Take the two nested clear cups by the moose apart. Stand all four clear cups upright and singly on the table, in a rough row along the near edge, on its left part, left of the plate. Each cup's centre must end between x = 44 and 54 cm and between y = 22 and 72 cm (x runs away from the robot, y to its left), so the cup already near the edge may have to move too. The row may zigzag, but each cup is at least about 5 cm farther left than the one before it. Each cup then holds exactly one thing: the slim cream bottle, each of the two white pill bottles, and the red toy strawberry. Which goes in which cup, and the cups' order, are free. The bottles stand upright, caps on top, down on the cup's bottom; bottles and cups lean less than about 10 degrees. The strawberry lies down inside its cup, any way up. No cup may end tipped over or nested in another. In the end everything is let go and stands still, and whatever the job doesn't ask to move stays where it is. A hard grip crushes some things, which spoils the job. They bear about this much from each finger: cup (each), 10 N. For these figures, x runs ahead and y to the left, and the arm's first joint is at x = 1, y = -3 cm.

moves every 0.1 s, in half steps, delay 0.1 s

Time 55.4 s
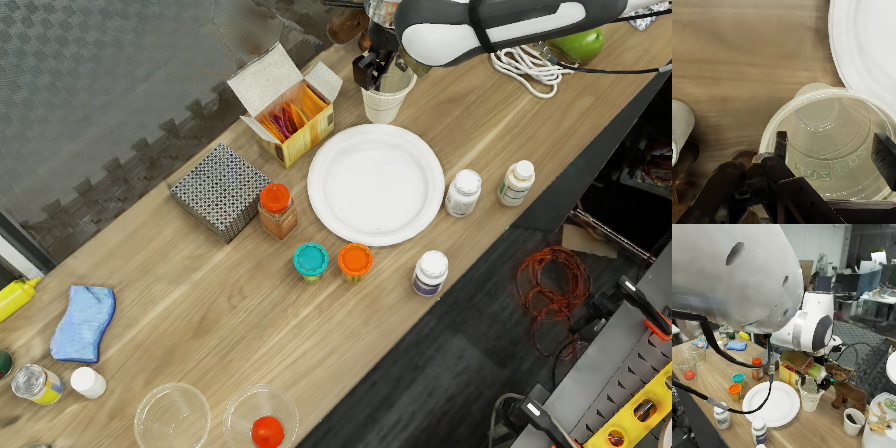C566 R523726415500600500430500429058e610611349

R500508496
R502506496
R502506496
R502508494
R502512494
R502512494
R502510496
R504510496
R504510496
R504510496
R504510494
R504502496
R504494496
R504492496
R504490494
R504488494
R504488494
R504484494
R504480494
R504480494
R504480494
R506480494
R506482494
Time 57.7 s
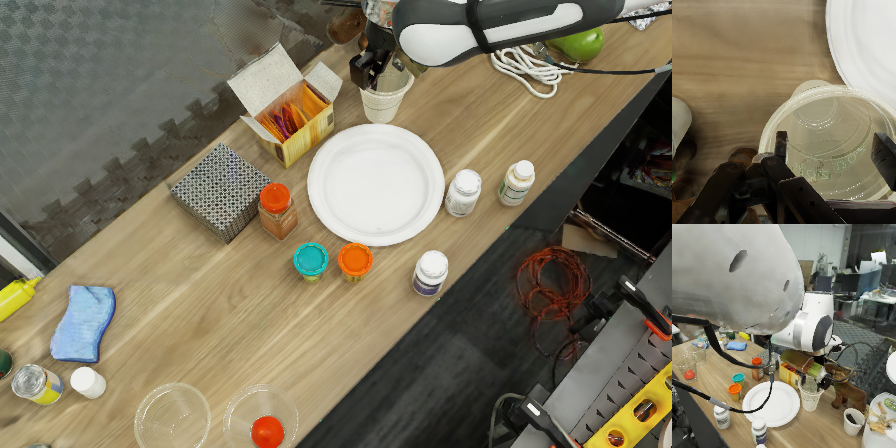C566 R522726415500600500429500429058e610612349

R508484494
R510486494
R510490494
R508492492
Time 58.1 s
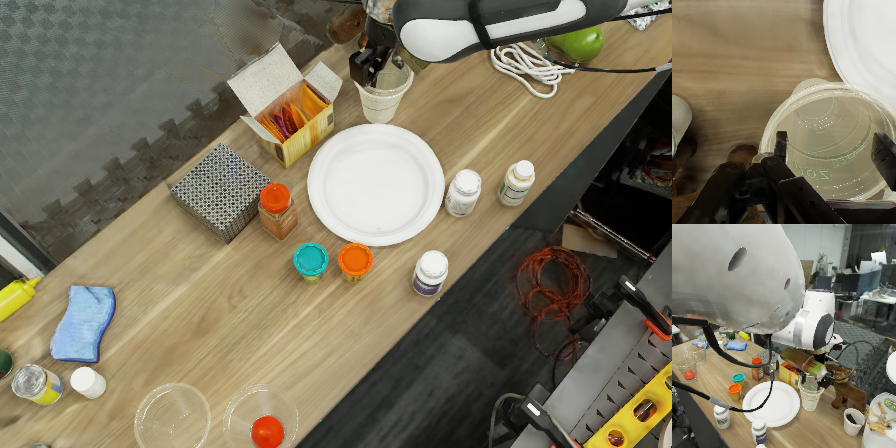C566 R522725415499600500429499429058e611611349

R506496492
R504498492
R504498494
R504500496
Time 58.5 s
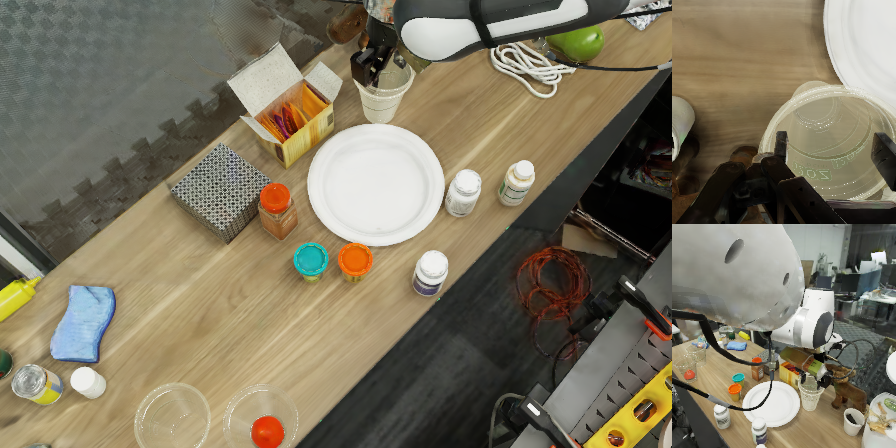C566 R523724415500600500429500429058e611611349

hold
hold
hold
hold
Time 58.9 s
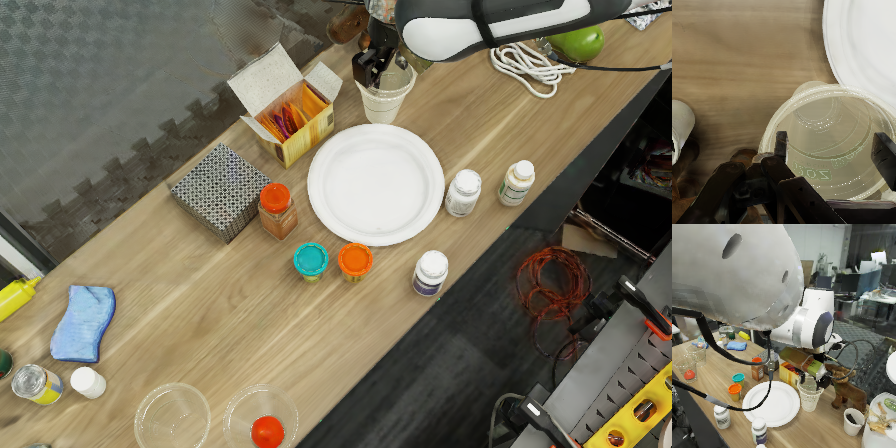C566 R523724414500600499429500429058e611610349

hold
R498470500
R500438496
R502404492
R504380486
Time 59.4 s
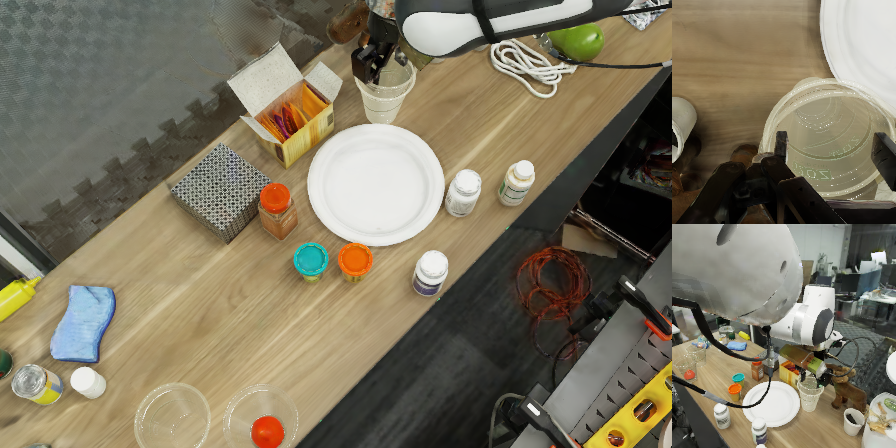C566 R523722414499600499429499430058e611609348

R505372478
R507372472
R492402440
R477432411
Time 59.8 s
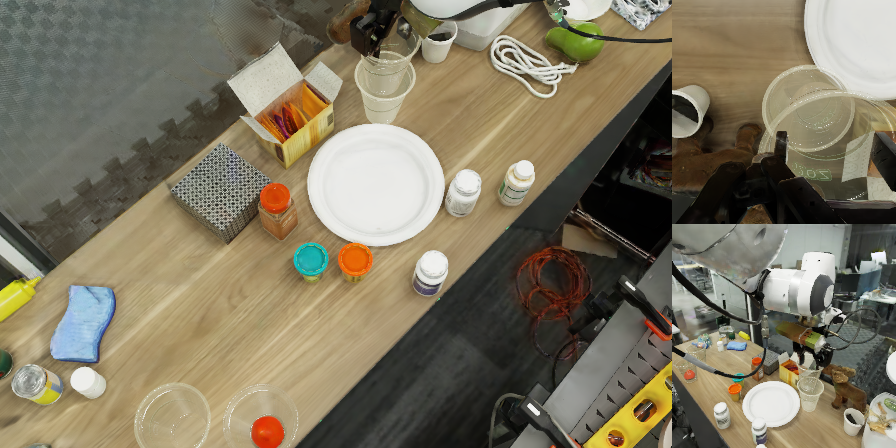C566 R522701411499600500428499430058e614598344

R460466381
R452488367
R446496364
R442498366
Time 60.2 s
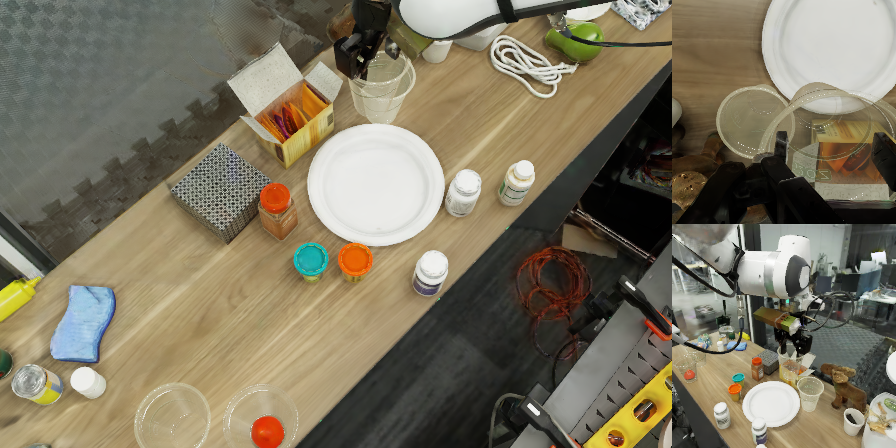C566 R516695394501600498430499429058e614590338

R438494368
R436492370
R434490372504502502500
R432488372504502504500
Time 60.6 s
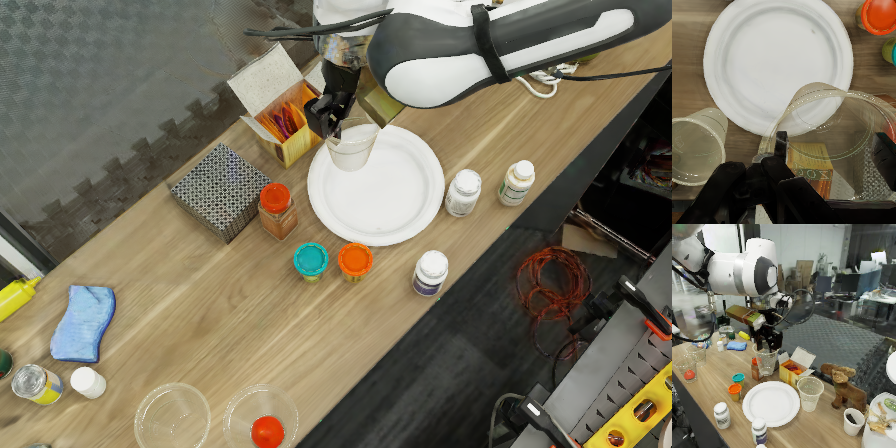C566 R508696375501600497430499428058e611586335

R430488374504502504500
R430488374504504504500
R430488374504504504500
R428488372504502506500
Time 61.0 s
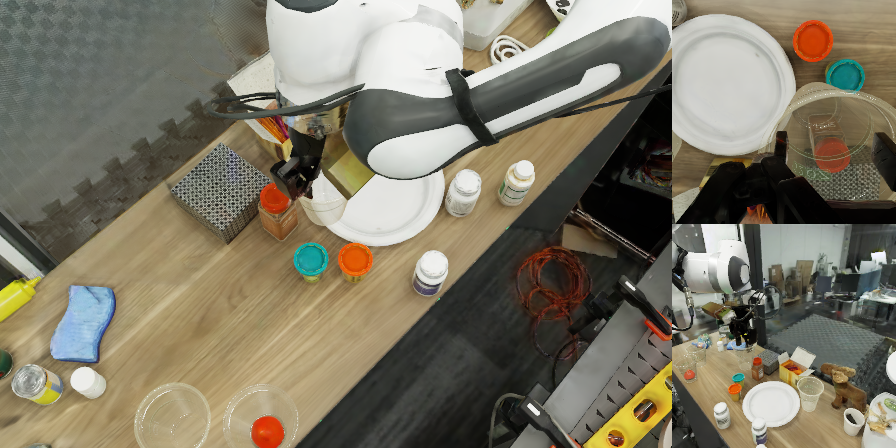C566 R498696351502600498430500429058e604583330

R426488372504502506500
R424488372504502506500
R422488372504502506500
R420488372504502506500
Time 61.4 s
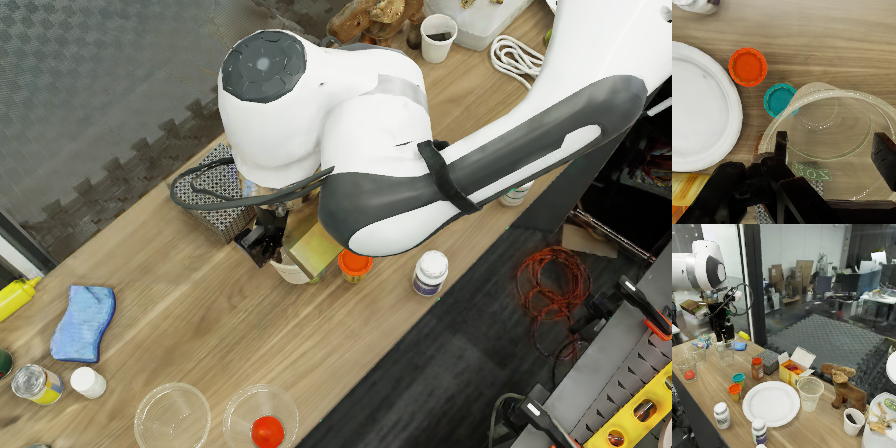C566 R489696330503600498430501429058e597582325

R424508386502502506500
R427528400502502506500
R438564440502502506500
R447594470502502506500
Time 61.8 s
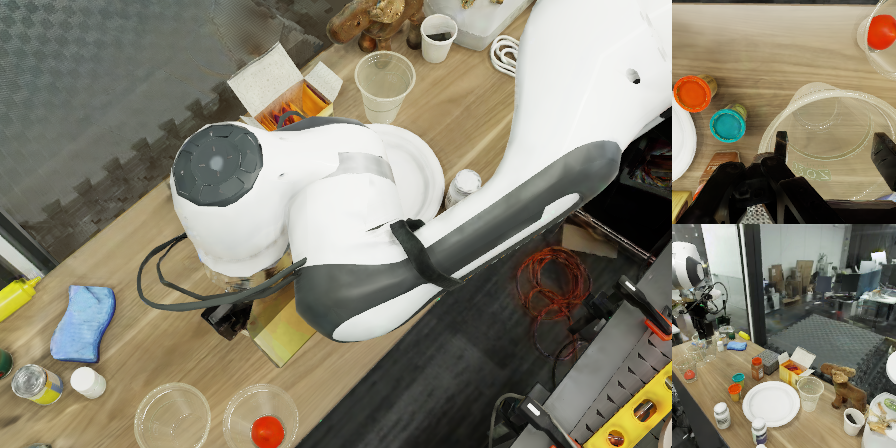C566 R482698310503600499430502429058e590583321

R456610491500502506500
R458616501498502508500
R458586503498502508500
R458554501498500508500
